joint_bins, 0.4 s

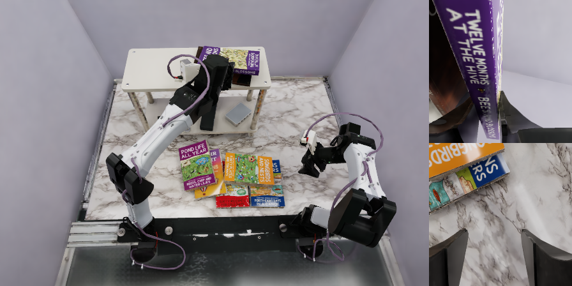R joints -24 71 53 -68 -42 -84, 216 -304 123, 30 59 -75, 89 -46 -1, 64. L joints -42 103 113 -30 -29 -101, 436 -14 400, 94 -19 -30, 29 -5 96, 19. Camera -146 52 945, 49 -2 -87, -3 -100 0

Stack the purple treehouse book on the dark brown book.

128 128 128 128 128 128 189 128 128 128 128 127 127 0
